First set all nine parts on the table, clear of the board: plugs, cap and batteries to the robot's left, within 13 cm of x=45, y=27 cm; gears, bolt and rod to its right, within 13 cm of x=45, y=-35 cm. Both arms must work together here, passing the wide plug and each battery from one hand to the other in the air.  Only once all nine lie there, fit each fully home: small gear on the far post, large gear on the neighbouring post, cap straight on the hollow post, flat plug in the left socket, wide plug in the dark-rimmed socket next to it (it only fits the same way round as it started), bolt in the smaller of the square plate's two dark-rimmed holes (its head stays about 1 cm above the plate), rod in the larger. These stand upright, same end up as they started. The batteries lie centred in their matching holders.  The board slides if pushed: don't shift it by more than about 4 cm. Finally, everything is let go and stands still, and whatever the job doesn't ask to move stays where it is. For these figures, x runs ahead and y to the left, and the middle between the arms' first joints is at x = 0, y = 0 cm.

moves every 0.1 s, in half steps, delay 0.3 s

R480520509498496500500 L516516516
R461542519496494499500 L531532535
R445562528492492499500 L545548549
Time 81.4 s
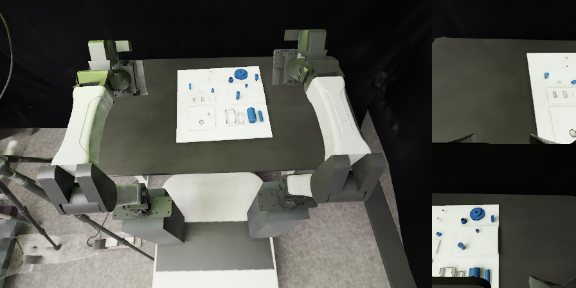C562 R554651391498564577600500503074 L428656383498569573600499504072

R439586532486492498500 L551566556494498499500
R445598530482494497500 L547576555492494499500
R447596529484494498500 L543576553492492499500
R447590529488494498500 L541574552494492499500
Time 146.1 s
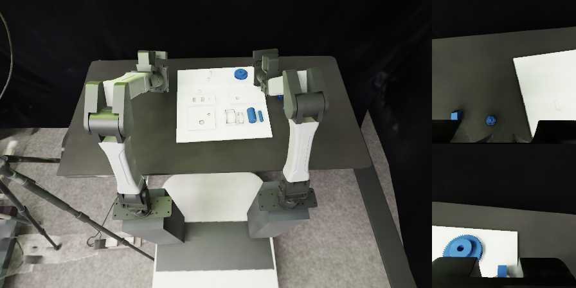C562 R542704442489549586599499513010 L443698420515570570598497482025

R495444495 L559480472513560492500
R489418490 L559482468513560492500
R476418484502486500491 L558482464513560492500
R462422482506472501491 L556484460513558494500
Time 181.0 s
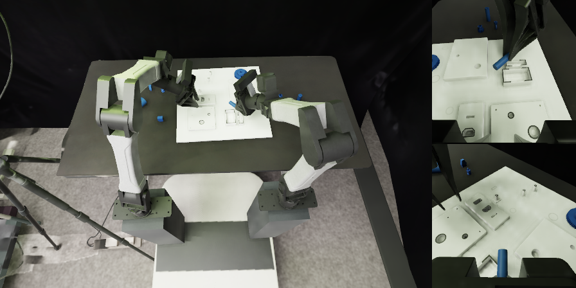C562 R513695395436557551562500578012 L477693397583556499497502400031

R433506486498438500490 L500508498
R440506483496446499490 L500504498
R450506481496452499490 L500504498
R465506479496466499490
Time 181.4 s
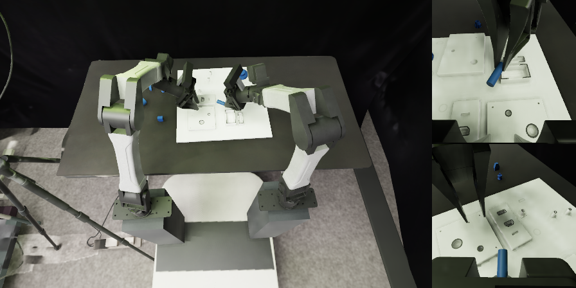C562 R503694398424557531537498593012 L477696396582557497497499400031

R473508480496472499490 L500504498
R475508480496476499490
R474506486496476499490
R471504488496476499490
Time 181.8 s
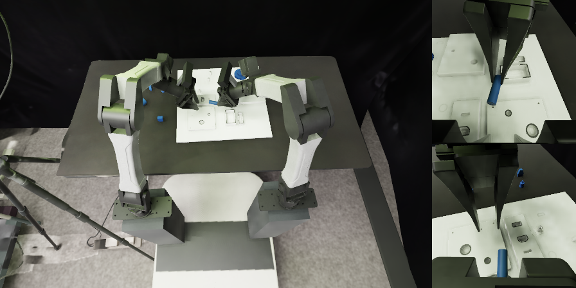C562 R497694398419556517520498598012 L477696396582557497497499400031

R473504488496478499490
R473506488496478499490
R478506487496482499490
R484506486496486499490
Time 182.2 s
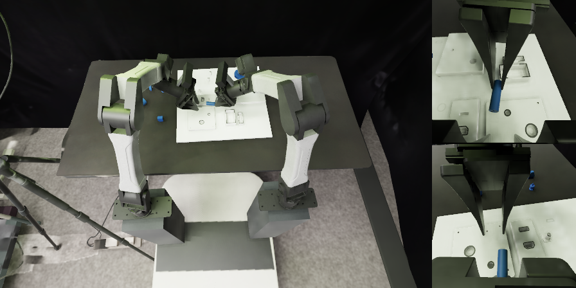C562 R494694399418557509510499599012 L477696396582557497497499400031

R488506484496490499490
R490504486498494500490
R489504490
R489504492
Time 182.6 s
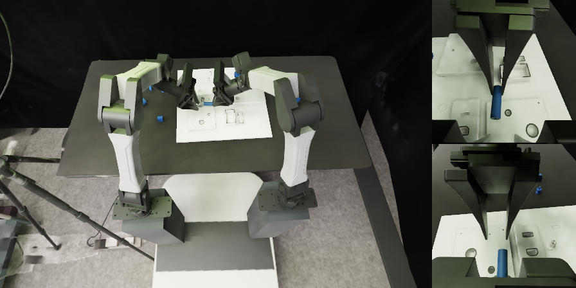C562 R493694398418557504504499600012 L477696396582557497497499400031

R493504493
R497502495
hold
hold
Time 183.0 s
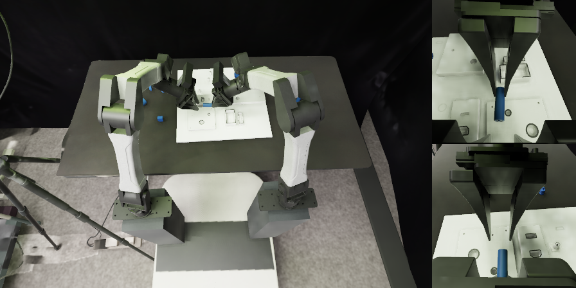C562 R492695397418557503503499600012 L477696396582557497497499400031

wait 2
L510498499
L518496501
L526494500
L532492501
L536492499
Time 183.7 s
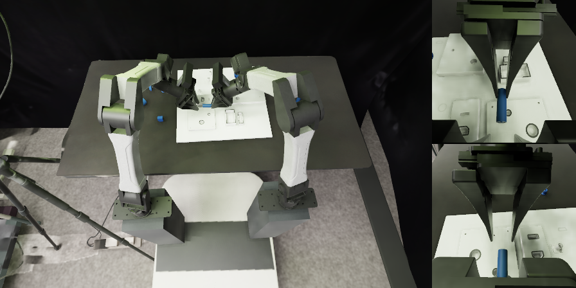C562 R491695397418557502502500600012 L477696396582557497497499400031

L533490499502500500500
L526490502
L522490503
L522486503
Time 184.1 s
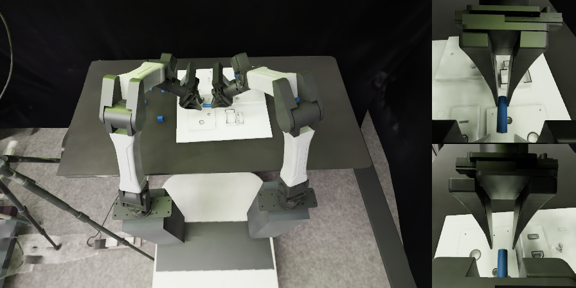C562 R491695397418557502502500600012 L482696396583556497497498400031

L524486503504500501500
L520486503
L514488502
L508488503
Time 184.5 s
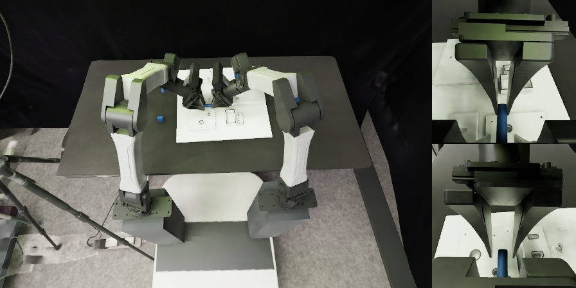C562 R491695397418557502502500600012 L484696396583556497497498400031

L506488503
L506488503
L506488503
L504488503
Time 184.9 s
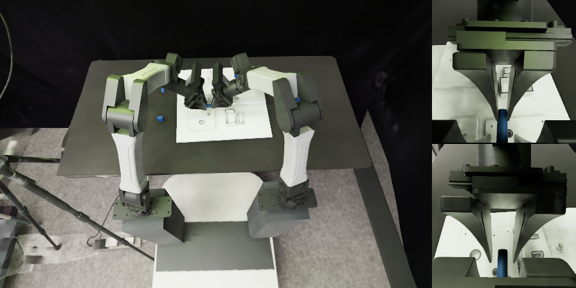C562 R491695397418557502502500600012 L485696396583555497497498400031

L504490503
L499490504
L499490506
L497488504
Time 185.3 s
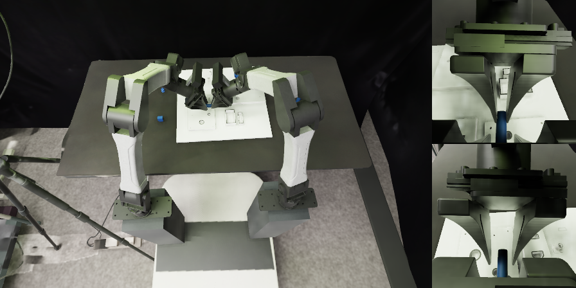C562 R491695397418557502502500600012 L486696396583555496497498400031

L499490504
L500492502
hold
hold
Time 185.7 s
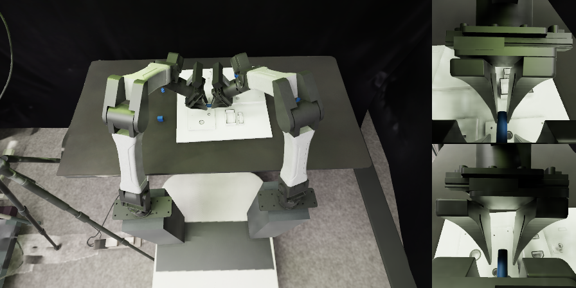C562 R491695397418557502502500600012 L486695396583556497497499400031

hold
L500500502500500500475
L500500502500500500475
L500500502500500500488
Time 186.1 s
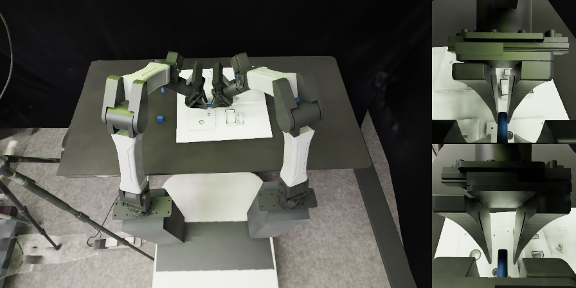C562 R491695397418557502502500600012 L486695396583556497497500400031

L500500500500500500495
L500500500500500500495
L500500500500500500495
hold
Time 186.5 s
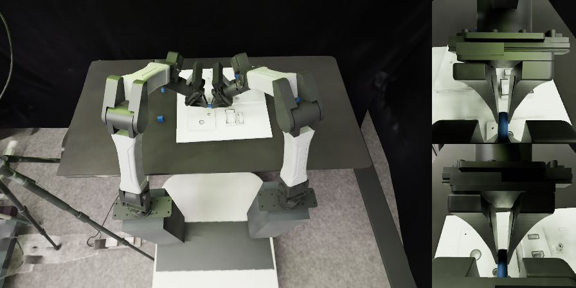C562 R491695397418557502502500600012 L486695396583556498497500400011

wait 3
R500500502500500500518
R500500502500500500518
R500500502500500500517
hold
R529504496 L490500503
R559506496 L477500503502500498490
R563506511498514500520 L467500503
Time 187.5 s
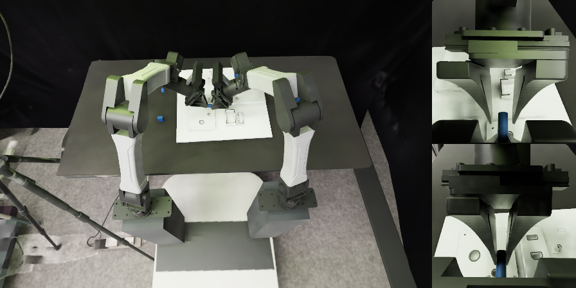C562 R491694397418557502502499600029 L486695396583556498497500400011

R561504525496532499520 L462500501
R546502533496542499510 L445498504500484498490
R536492544500548498500 L432496508499470496490
R534480557506554499500 L424496509499458496490
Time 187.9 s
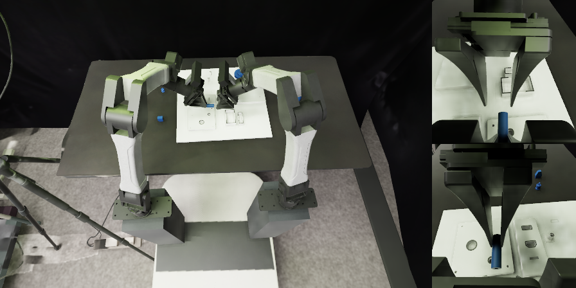C562 R499696400418557506508501600052 L483695397582557498498501400011

R537474566510558499500 L419498517499450496490
R544476571508562499500 L420500525500448498490
R546478571508562497500 L421504527500448498490
R547480569507564497500 L421504529500446498490
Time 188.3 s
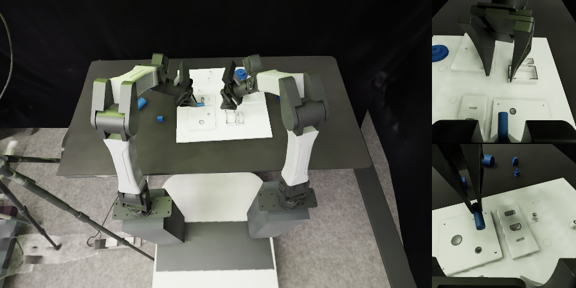C562 R503698404422559521529505596048 L472694398582556513515500401011

R547482565506564499500 L417504526500446498490
R549482564504564499500 L415502526498444498490
R551484564504564499500 L415502526498444498490
R553486564504564499500 L415502526500444498490
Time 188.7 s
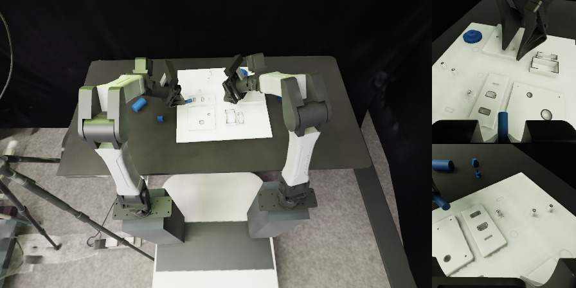C562 R509698415433560544557503582048 L459693401575555536543500410011

R553488566504564499500 L416504522498444498490
R553490568504564501500 L422510519498444498490
R553490570504564501500 L431512516498444498490
R551494566502562500500 L444532512498460498490
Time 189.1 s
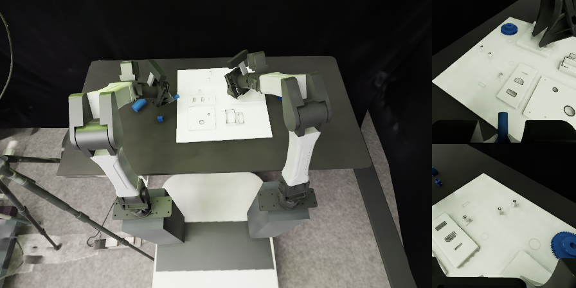C562 R514697421446561558575502566048 L448693404564555553563500423011

R548496557502556498500 L454544510498474498490
R543496549502550498500 L460552508500486498490
R532498531502536498500 L473550502496492497490
R527498524500530500500 L485560494492496497490
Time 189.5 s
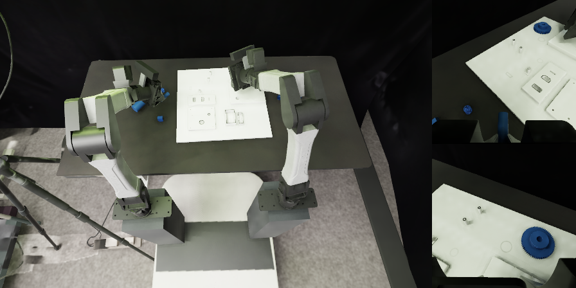C562 R519697430464561571590501544048 L440694406552554566578501438011

R523500520500526500500 L494560489492498497490
R521500521500524500500 L494560489492498497490
R520504515498522498500 L494560487492498497490
R518506513498520498500 L494558489492498497490
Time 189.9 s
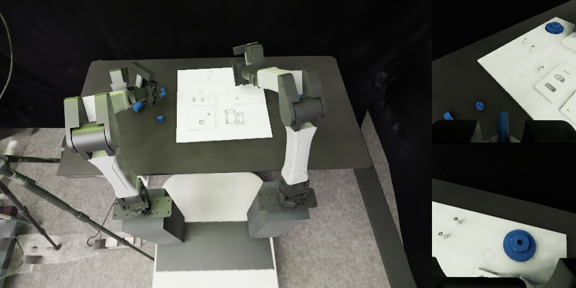C562 R522696434475561575595501531048 L437696408550553569580502440011

R519508509498518498500 L494554489492498497490
R519508509496518497500 L494554489492498497490
R517506507496516497500 L494552487492498497490
R513504506498514500500 L494548485492498497490
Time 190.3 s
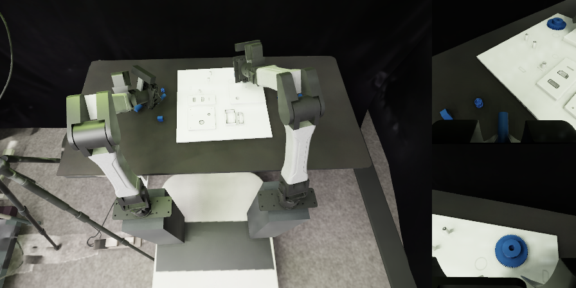C562 R524696437481560578597501524048 L437700408550553569580502440011

R512506500498510500500 L494542483490498497490
R510508497496508499500 L494538485490498497490
R508506497496506497500 L496538485490498497490
R507508497496506497500 L496538483490500497490
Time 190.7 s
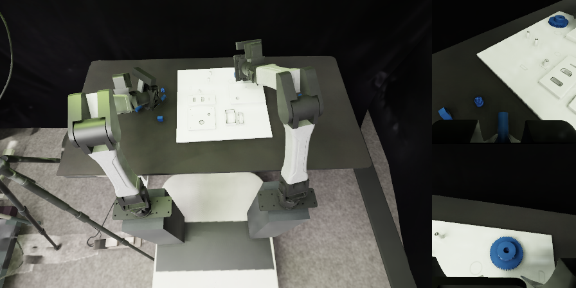C562 R525696438484560578598501519048 L436702409550553569580503440011

R506506499 L496538483490500497490
R506504499 L498534484490500497490
L500522488494500497490
L503506494
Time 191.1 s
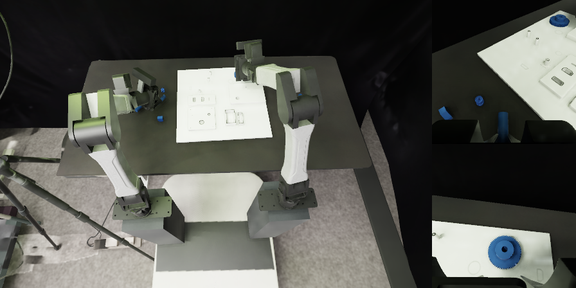C562 R526696438487561578599500517048 L435705408549554568581501441011

hold
L504496501
L502496500
hold
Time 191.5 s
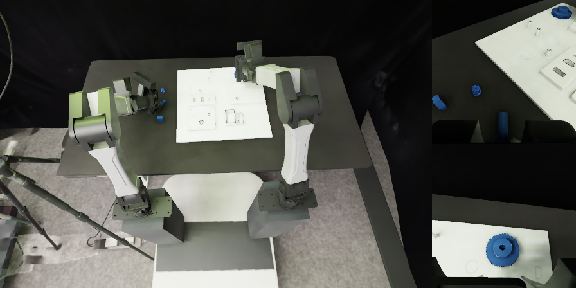C562 R526697438487562578599500516048 L435707406550555567581499441011

hold
R495504521 L500498500500500500516
R492508541 L500498502500500500516
R490514557502498500500 L500498502500500500516
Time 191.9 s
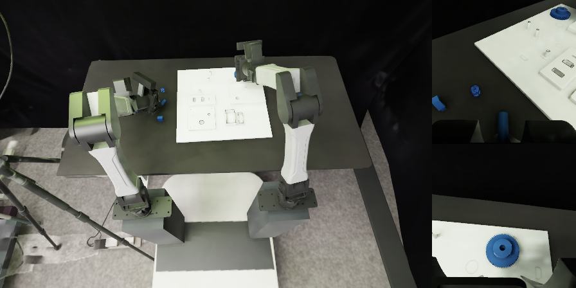C562 R526697438487562578599500516048 L436707406550555567581499441011

R490520557
R495524538 L496478497
R497524524 L495458493
R501524510 L491438491
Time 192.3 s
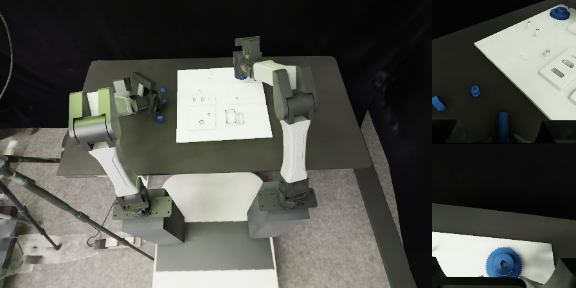C562 R524698448487560579599500516048 L436707406550555567580499441027

R501526508 L491418493
R503520507 L494420497502492500505
R504512503 L501430496500484500505
R504504503 L503456492496470497505
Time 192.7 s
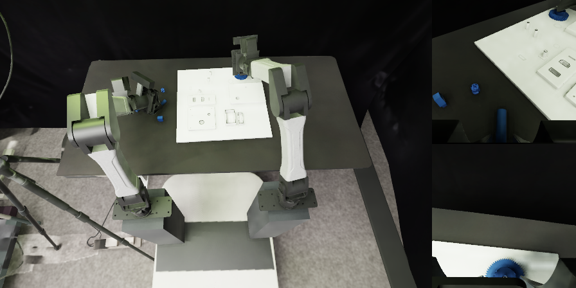C562 R523701450487561578599500516048 L435703404550556567581497441027

R504500503 L501478490492456497500
R504498503 L506494485490448497500
R504500503 L504498486490444497500
R504500503 L497492493494440499500
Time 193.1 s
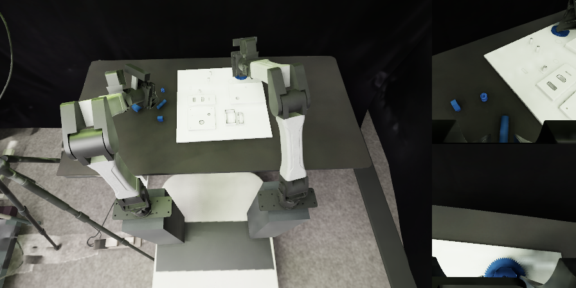C562 R523702450487562578599500516048 L435694403542555572588496453030

L492484501498436500500
L490482501498436500500
L490484497498436500500
R496498501 L489486494498436500500
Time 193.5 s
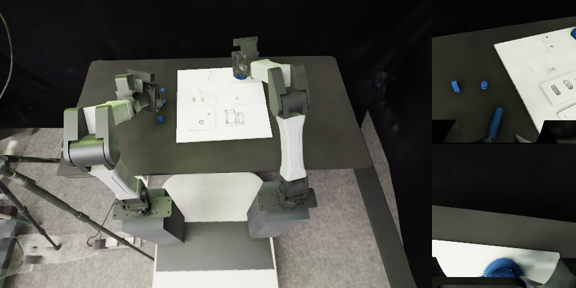C562 R524702450488562578599500516048 L437696401526559576596492473030

L490488488496434499500
L490490486496434499500
L489494480494434499500
L487492480492436499500
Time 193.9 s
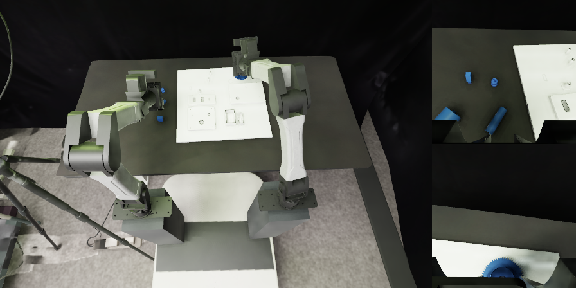C562 R524702450487562578599500517048 L439695401506560580600491500030

L486488482494436499500
L488482486496436499500
L492484487496436499500
L492490483494436499500
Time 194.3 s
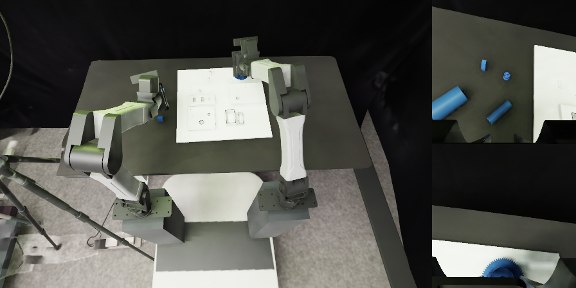C562 R524702450487561578599500517048 L440696397482564575595490531030

L491500478490436501500
L490504472488436500500
L490504470488436502500
L490502468488438502500
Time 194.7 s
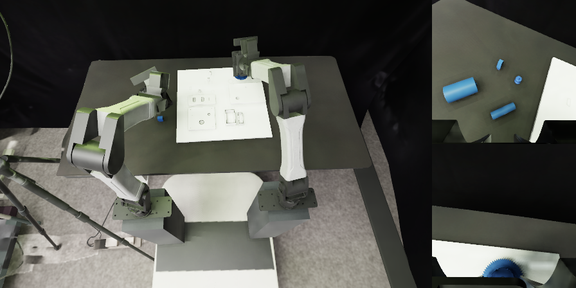C562 R524702450487561578599500517048 L441693397467565568584488553030

L492500469488438502500
L493500465490440503500
L493500465489440505500
L494500461489440505500
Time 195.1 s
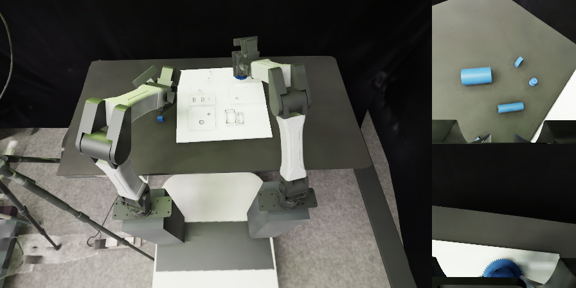C562 R524702450487561578599500517048 L442694396451570553565489575030

L495498463487440504500
L495496463489442505500
L495494465489442505500
L495498465491456505500
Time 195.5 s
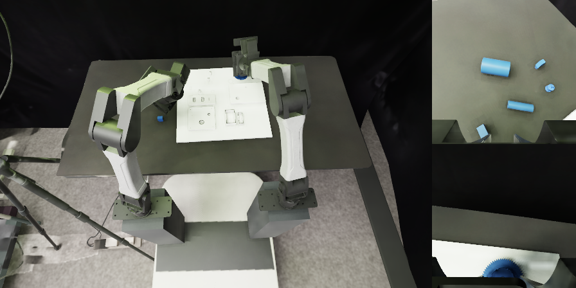C562 R524702450487561578599500517048 L443695394439573531537492593030

L499502467491470505500
L503506468493482505500
L510508475493488503500
L514510484496492501500
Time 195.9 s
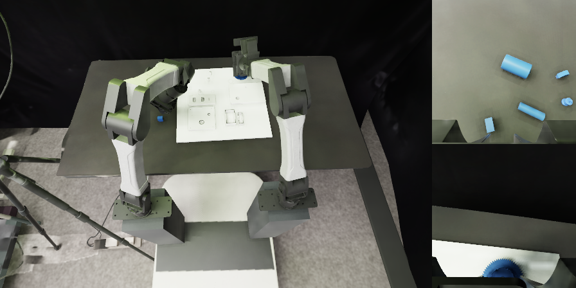C562 R524702450487561578599500517048 L442695391434574516517494598030

L514508490498494502500
L511502495
L508500499
L508498499
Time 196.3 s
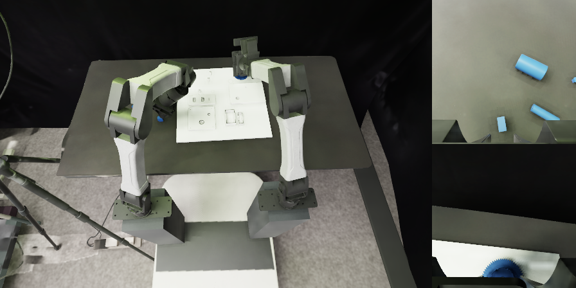C562 R524702450487561578599500517048 L443697388433573510511496599030

L510498501
L510498499
L508498501
L504498501
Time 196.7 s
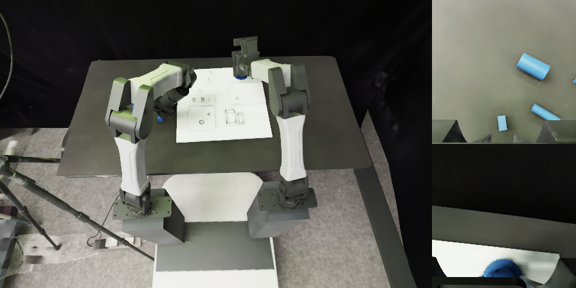C562 R524702450487561578599500517048 L443697388432573510510495599030

hold
hold
hold
hold
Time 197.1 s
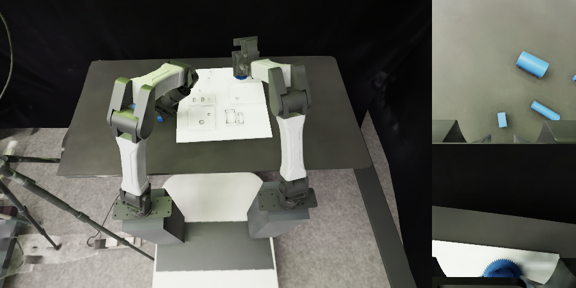C562 R524702450487561578599500517048 L444697388432573510511496599030

R500502500500500500469
R500502500500500500469
R500502500500500500481
R500502498500500500488
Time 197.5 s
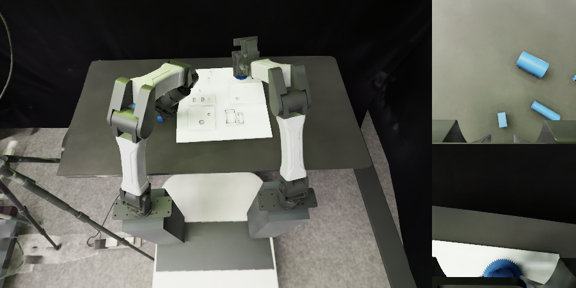C562 R524702450487561578599500517036 L444697388432573510511496599030

R500502498500500500488
R502502498500500500488
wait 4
R500486498
R498472498
R505448495
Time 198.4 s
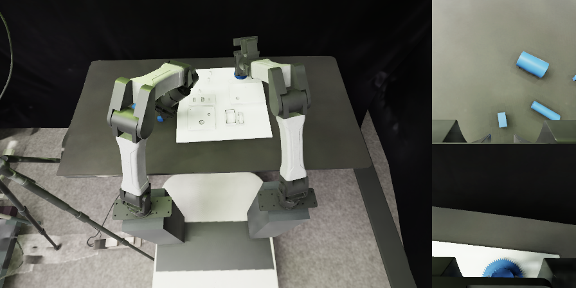C562 R524702451487561578599500517030 L444697388432573510511496599030

R513424492
R538424485500502500490
R561424481504506501490
R582430477506508501490
R591450471504508501490
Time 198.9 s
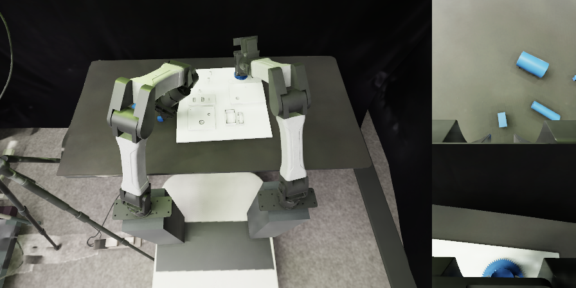C562 R524701449487563576599500517030 L444697388432573510511496599030

R587464470504506499490
R579472471504504499490
R573468472506502499490
R572458476508502501490
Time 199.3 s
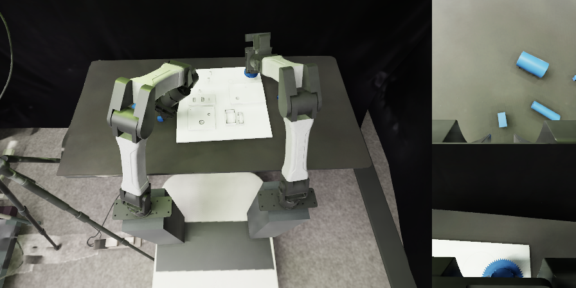C562 R539696446492563577599500510030 L444697388432573510511496599030

R576452481510504501490
R578450481512504500490
R576454481512504500490
R574460478510502499490
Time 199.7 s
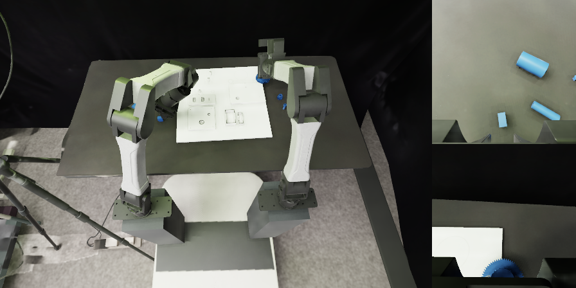C562 R551698441495565576600500506030 L444697388432573510511496599030

R546462486508500499490
R536476489508498499490
R527488492508498499490
R524496489508498499490
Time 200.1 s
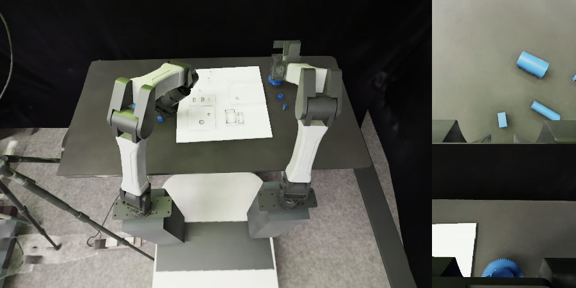C562 R564698438499564577600500501030 L444697388432573510511496599030

R519498493508498499490
R516496498508498499490
R510494503508498499490
R503498505508496499490
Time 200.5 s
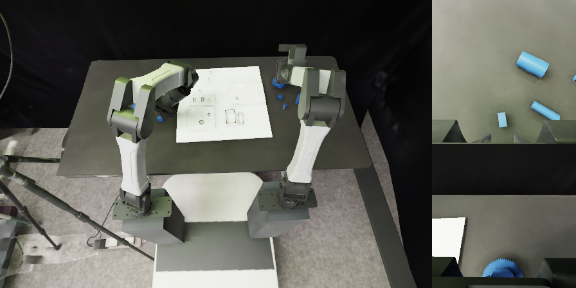C562 R567701436499564577600500501030 L444697388432573510511496599030

R504504503506496499490
R504512499
R507518497
R507520497
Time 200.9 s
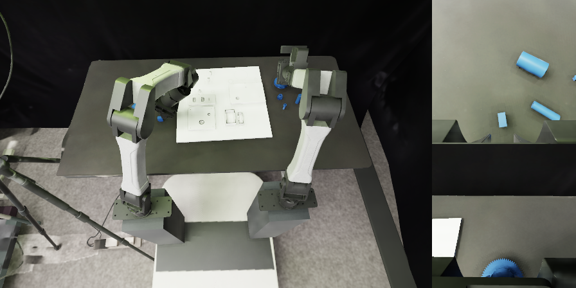C562 R568701436498561579600500502030 L444697388432573510511496599030

R505518495
R505512495
R505506495
R505504497
